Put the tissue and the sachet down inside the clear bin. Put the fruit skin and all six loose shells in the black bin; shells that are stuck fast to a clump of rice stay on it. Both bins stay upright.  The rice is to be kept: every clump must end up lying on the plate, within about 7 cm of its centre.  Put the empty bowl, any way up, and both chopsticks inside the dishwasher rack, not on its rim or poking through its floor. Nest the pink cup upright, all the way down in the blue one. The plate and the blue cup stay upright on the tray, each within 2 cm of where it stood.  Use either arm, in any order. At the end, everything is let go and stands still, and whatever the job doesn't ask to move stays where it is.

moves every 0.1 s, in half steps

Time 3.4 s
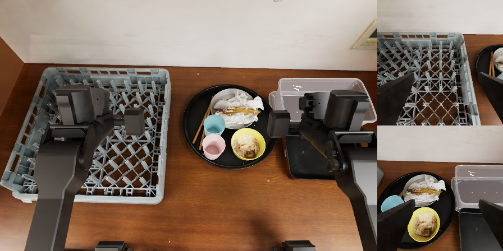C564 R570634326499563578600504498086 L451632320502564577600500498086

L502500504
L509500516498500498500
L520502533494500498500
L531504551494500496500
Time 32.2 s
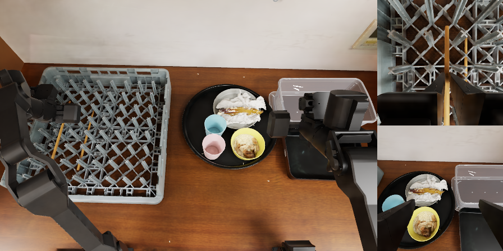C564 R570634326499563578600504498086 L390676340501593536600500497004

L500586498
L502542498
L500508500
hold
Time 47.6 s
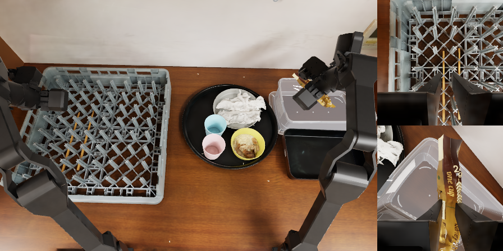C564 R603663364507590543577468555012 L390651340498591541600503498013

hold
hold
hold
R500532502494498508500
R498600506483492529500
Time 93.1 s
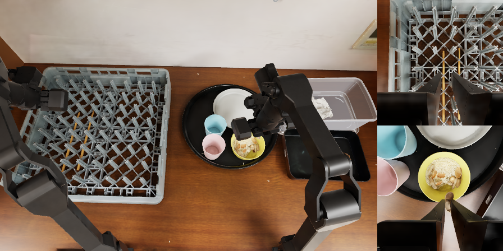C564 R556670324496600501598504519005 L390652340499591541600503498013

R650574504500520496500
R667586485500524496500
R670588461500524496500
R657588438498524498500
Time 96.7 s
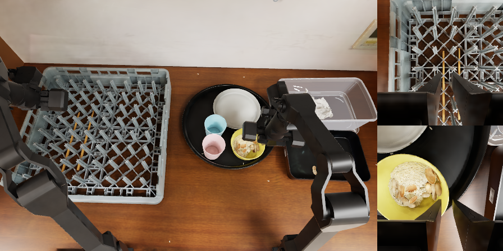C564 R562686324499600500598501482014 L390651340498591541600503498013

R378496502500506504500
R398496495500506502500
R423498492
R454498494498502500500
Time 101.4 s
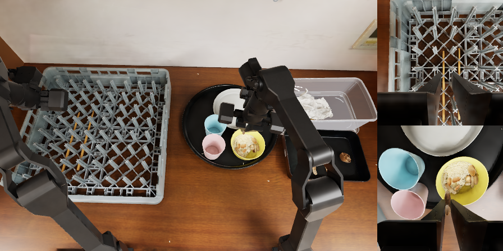C564 R544668328493600500597506478005 L390651340498591541600503498013

R575532524508498498500
R614546528512496495500
R641554521514496493500
R663564508516496491500
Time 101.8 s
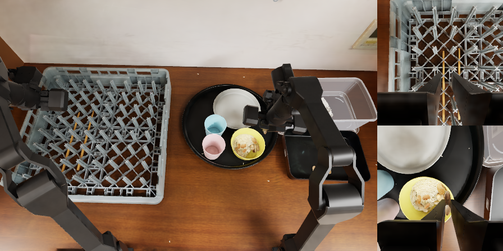C564 R567678333495600508598506481005 L390651340498591541600503498013

R674568489515496487500
R673568467513496485500
R660566448509496484500
R639560437507496484500
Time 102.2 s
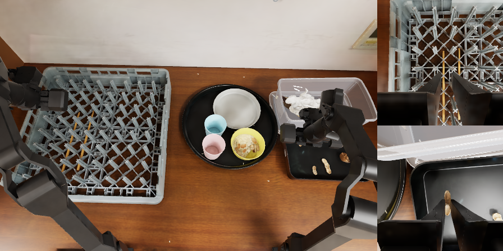C564 R600691325503599517599500484005 L390651340498591541600503498013

R611550436505496484500
R581538446503498488500
R546522466502498492500
R517508485
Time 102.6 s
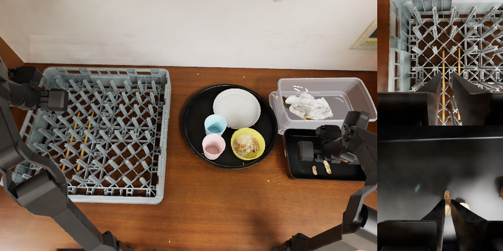C564 R614698316509598519599493486005 L390651340498591541600503498013

hold
hold
hold
hold
R500500502500500500514
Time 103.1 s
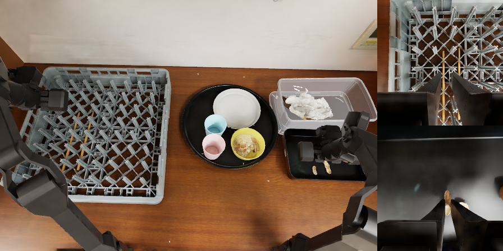C564 R614698316509598519599493486008 L390651340498591541600503498013

R498502500498500502511
R500472500500500500505
R500446500
R500448500
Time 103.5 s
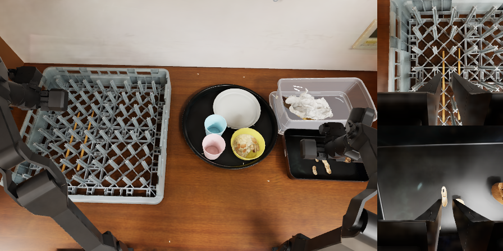C564 R614692316509598519599493486014 L390651340499591541600503498013

R500464500
R500484500
R500494500
hold
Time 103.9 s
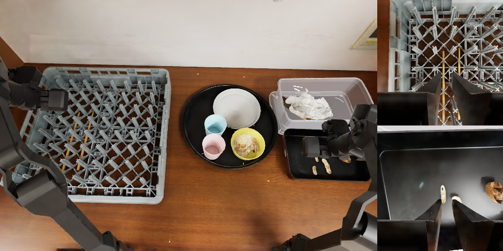C564 R614689316509598519599493486014 L390651340498591541600503498013

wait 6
R488500507498500502500
R455498520496498506500
R410498533490496509500
R372498537487494511500
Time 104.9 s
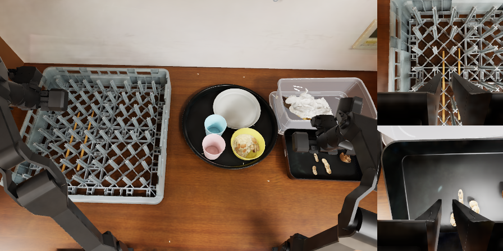C564 R602688321505599515599496489014 L390651340498591541600503498013

R347494532483492511500
R337494516480492507500
R340494502480494503500
R359494489482496501500
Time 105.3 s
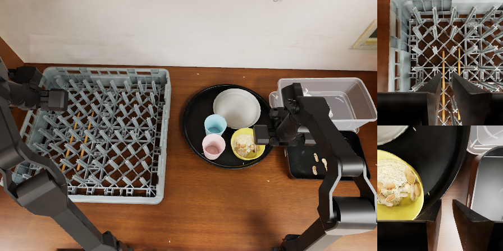C564 R571687323502600502600498494014 L390651340498591541600503498013

R389494484484496499500
R433496487490498499500
R474498493
hold
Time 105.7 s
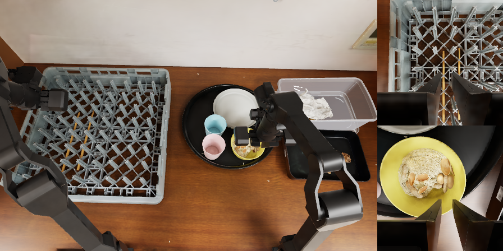C564 R559686321503600496600497495014 L390651340498591541600503498013

hold
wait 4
R502522508494500496500
R501566518483498487500
R501580518481498485500
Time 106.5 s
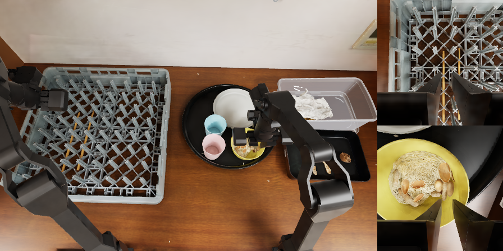C564 R560694322508599489600491497014 L390651340498591541600503498013

R500546508490500491500
R502510502
hold
hold
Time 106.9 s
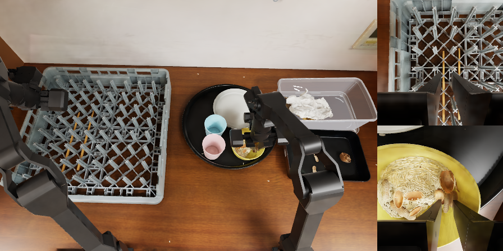C564 R560697323511599487599489497014 L390651340498591541600503498013

hold
R502500500500500500492
R502498500500500500492
R500500500
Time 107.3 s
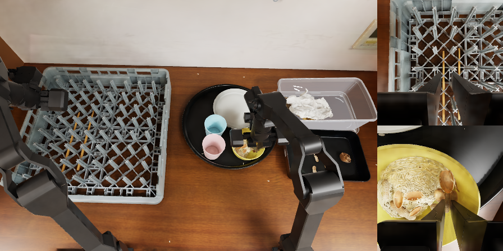C564 R560697323511599487599489497005 L390651340498591541600503498013

hold
hold
hold
R498454500506500502500
R498410500512500501500
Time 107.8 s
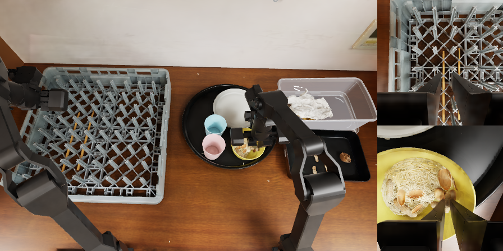C564 R560692324510599490599489497005 L390651340498591541600503498013

R500386500516500503500
R502388500518500501500
R500390498516500501500
R502388498516500501500
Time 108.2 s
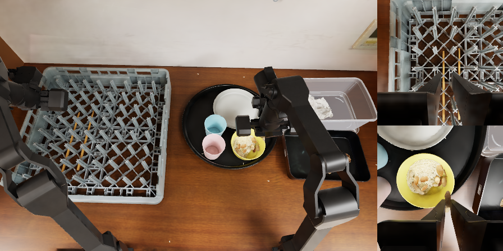C564 R559669324509600501600491496005 L390651340498591541600503498013

R502432500510500501500
R500478500
hold
hold
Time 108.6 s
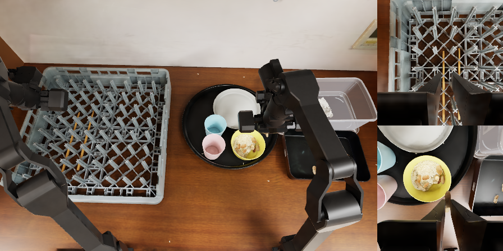C564 R560664324508600504600492495005 L390651340498591541600503498013

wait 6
R512506501500504500500
R538528504500518502500
R576556504498536506500
R610578494498552508500
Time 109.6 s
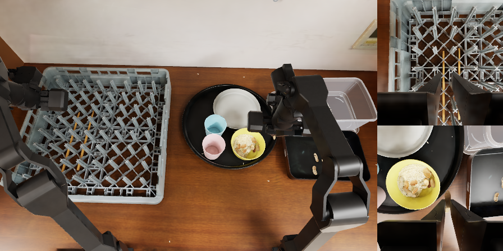C564 R570671324507600501598493479005 L390651340498591541600503498013

R627592477500562508500
R630600461500566508500
R621598446500564508500
R601586437502556506500
